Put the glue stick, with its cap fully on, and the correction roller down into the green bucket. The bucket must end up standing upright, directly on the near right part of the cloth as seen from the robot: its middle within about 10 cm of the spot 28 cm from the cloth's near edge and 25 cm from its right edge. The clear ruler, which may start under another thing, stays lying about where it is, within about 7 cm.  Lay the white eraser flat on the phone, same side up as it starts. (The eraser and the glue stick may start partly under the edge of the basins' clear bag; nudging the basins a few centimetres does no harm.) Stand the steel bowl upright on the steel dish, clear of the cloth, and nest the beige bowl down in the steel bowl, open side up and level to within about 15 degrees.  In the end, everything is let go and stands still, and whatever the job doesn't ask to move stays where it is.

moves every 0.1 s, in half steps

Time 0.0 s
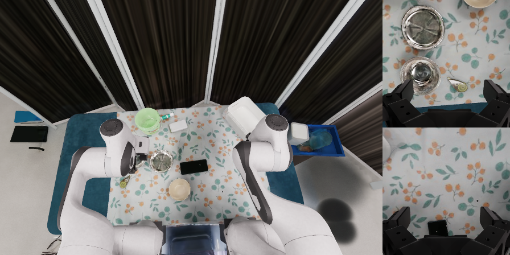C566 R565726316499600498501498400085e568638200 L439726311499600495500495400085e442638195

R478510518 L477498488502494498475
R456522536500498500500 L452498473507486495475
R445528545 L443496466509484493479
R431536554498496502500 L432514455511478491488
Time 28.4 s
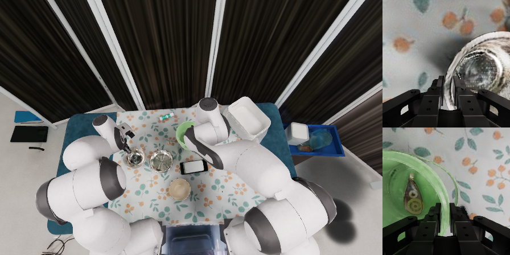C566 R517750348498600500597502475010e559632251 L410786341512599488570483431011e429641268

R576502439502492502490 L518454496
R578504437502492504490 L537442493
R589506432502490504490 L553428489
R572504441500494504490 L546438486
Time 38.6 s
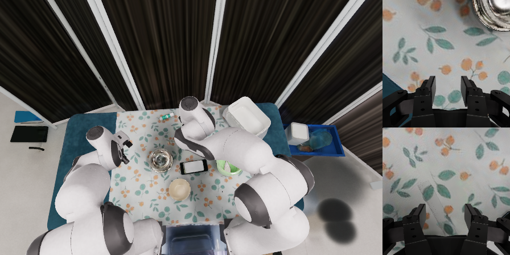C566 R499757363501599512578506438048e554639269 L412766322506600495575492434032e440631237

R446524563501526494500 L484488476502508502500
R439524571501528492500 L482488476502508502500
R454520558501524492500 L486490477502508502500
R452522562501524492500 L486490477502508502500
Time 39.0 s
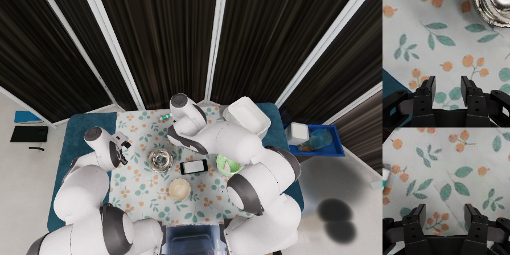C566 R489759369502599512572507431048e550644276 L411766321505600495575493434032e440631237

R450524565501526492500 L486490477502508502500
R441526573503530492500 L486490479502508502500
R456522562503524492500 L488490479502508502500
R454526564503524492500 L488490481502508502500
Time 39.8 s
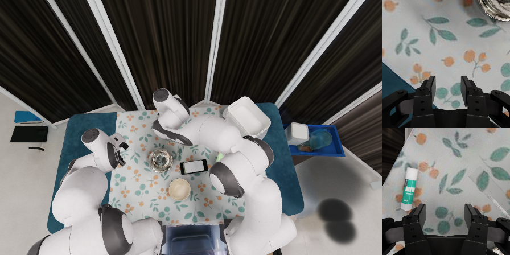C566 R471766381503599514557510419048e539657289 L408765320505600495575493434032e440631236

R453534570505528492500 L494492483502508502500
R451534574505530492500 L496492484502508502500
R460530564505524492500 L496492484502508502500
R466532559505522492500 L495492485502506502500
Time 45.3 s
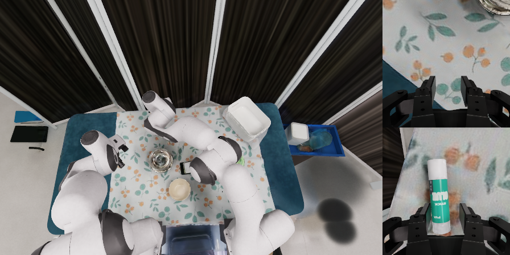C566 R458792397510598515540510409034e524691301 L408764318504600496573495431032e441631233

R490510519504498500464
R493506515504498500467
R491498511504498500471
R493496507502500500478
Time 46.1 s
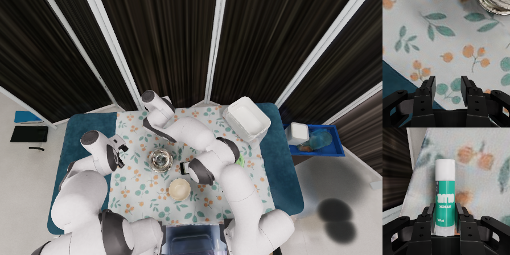C566 R456791400509598519541514410023e524692301 L408764318504600496573494432032e441631233

R548416456494502501490
R566418436492502503490 L523500494500502500500
R578426419489502505490 L545498490498504498500
R585434406487500507490 L564498484
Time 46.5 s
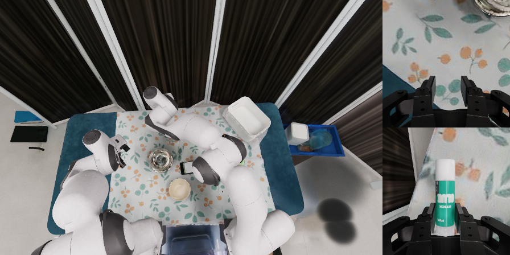C566 R462781399509598519540514410023e528681299 L410765318504600494572493431032e442631232

R589442394485500507490 L579498477498504496500
R591446388485500509490 L587496472498504496500
R591448384487500509490 L589494468498506496500
R592450382487500509490 L591494469498506496500
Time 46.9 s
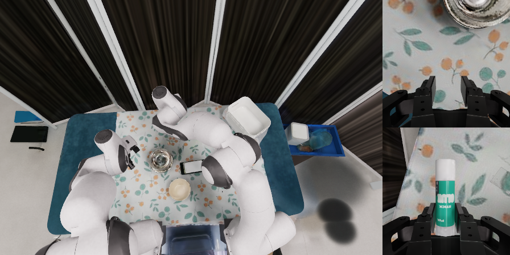C566 R472774391506599515540512409023e536666295 L423765315505599491569490428032e444631230

R594452380487500507490 L591494469499506494500
R592454382489500507490 L589496468499506494500
R592456382489502507490 L587496468499504494500
R592458382489502509490 L587498468498504496500
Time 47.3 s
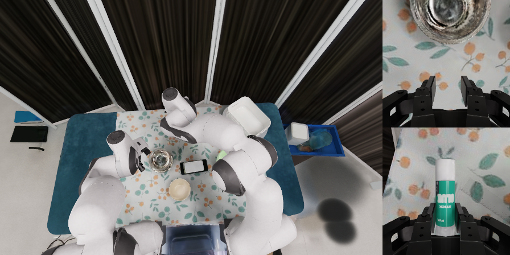C566 R483769381504599512540509409023e543655288 L436765312507599488566487426032e446631225

R594460382489500509490 L585498468500506496500
R594462382491500507490 L585498468501506494500
R596464383491500507490 L585500468499506494500
R594466382493502507490 L583500468499504494500
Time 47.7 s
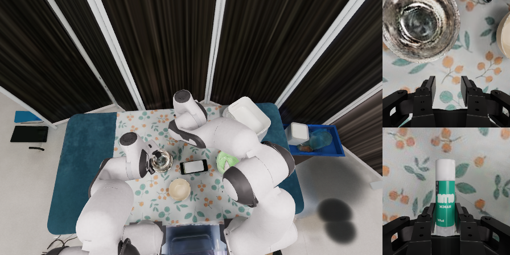C566 R493764372500600508540507409023e550646279 L450765309508599486563484424032e447631223

R592466382493502507490 L575500471499504494500
R593468384493502507490 L569502474501504494500
R593470384493502505490 L565502476500504496500
R593474384493502505490 L556504477500502496500
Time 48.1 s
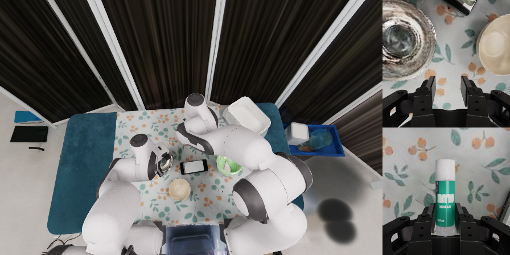C566 R504759362497600505540505408023e555639269 L461765306510598484560481422032e447631222

R593476384493502505490 L550504479500502496500
R593478386495502506490 L546504480500502496500
R595480387495502506490 L538506484
R595480387495502506490 L534508485500500496500
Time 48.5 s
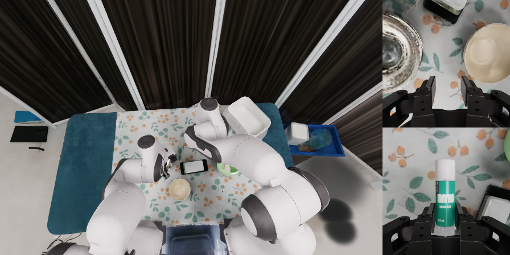C566 R515756352494600502540504409023e558634257 L467766304510598483558480421032e447631221

R597482387494502503490 L531510487
R597484385494502503490 L527512489500500496500
R598486381492502503490 L525514490
R596488381491502505490 L525516490
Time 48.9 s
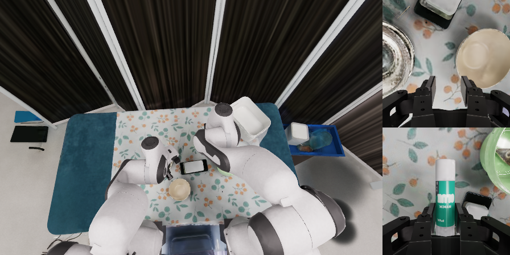C566 R526753343491600500541504409023e561631245 L471766302511598482557479421032e447631221

R594490380491502505490 L523516492500500496500
R592492380491504505490 L520516496
R585496384491504505490 L516516498
R566500398494504503490 L512514501
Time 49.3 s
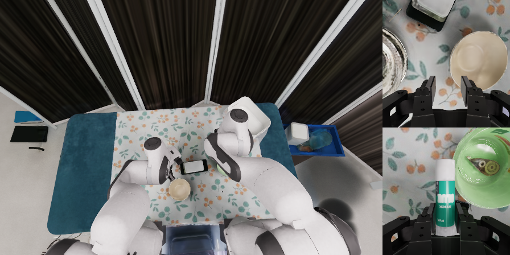C566 R538751334489599498541503409023e564631234 L474767301511597480557477421032e447631222

R555506407494502503490 L512512503
R546512414494502503490 L510512505
R542518420494502503490 L510512505
R539520425494504503490 L510512505
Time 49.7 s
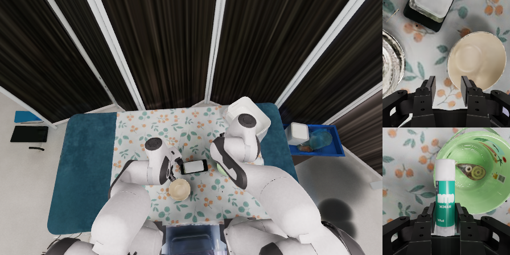C566 R543751329489599497541502409023e565631228 L475767300511597480556477421032e447631222

R533518429494504503490 L507512507
R529516432494504503490 L507512507
R526516436494504503490 L507512507
R524514436494504503490 L507512507
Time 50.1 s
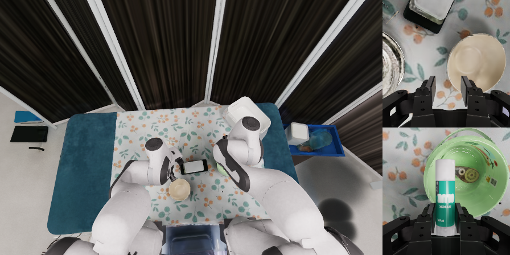C566 R546752326489599497541502409023e566631225 L475768300512597481557477421032e447631222

R524514438494504503490 L506510505
R522514438494504503490 L502508500
R517514443496504504490 L500504500
R515512445496504504490
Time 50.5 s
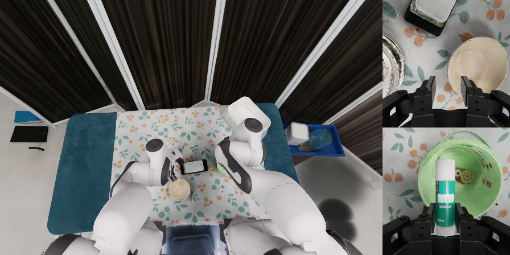C566 R548752324488599496541501409023e566631224 L476769301513598482557478421032e448631224

R511512449496504504490
R509512451496504504490
R509512453496504504490
R509512453496502504490
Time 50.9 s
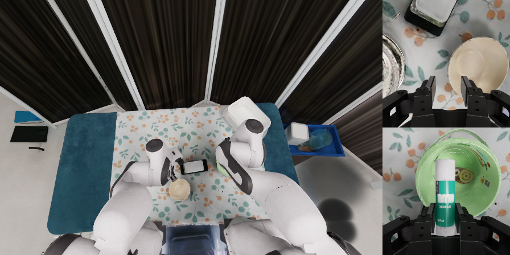C566 R548752323487599496540501408023e566631223 L476769301513598482557478421032e448631224

R508510457
R507506467
R504504480
R501500492
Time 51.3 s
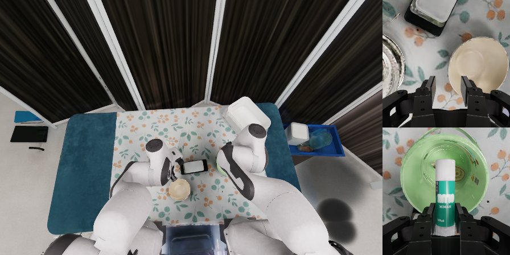C566 R550753318486599495540501408023e566632219 L476769301513598482557478421032e448631224

hold
R498500504
R497502506
R497502506
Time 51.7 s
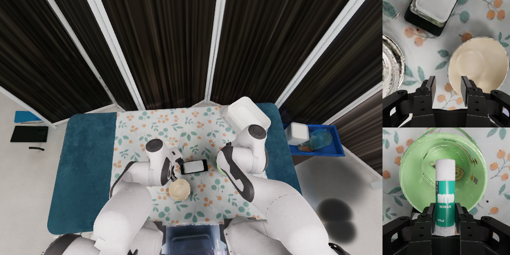C566 R550753317487599495540501408023e566632218 L476769301513598482557478421032e448631224

R499502506
R499502506
R499502506
R499502506
R499502506
R499500506
R500500504
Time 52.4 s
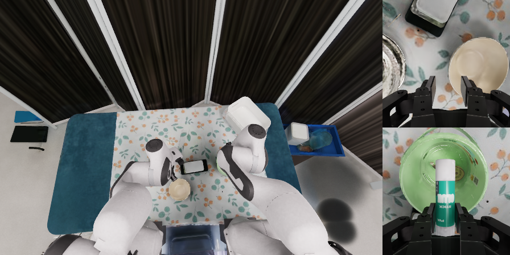C566 R550754318487599495540500408023e566632219 L476769301513598482557478421032e448631223

hold
hold
hold
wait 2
R502518502497502506490 L503530492
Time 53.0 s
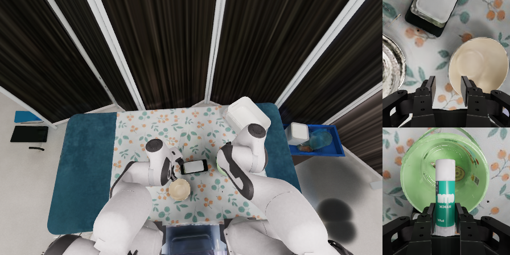C566 R549754318486599494540500408023e566632220 L476769301513598482557478421032e448631224

R506538505493502513490 L507560487498502500500
R506540505493500513490 L509562489
R507562509495500510490 L509566491
R503580510 L510562497
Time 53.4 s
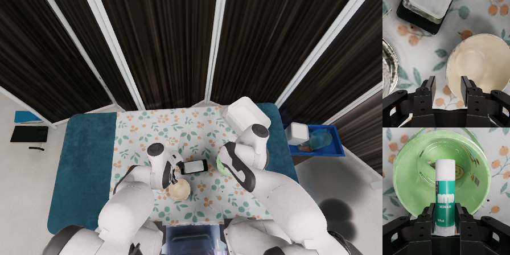C566 R550759318481598491539499408023e566631226 L476775298512598482556478420032e448631228

R499590510 L510558499
R498600504 L510552501
R496604500 L510548501
R496594498 L508536503498500500495
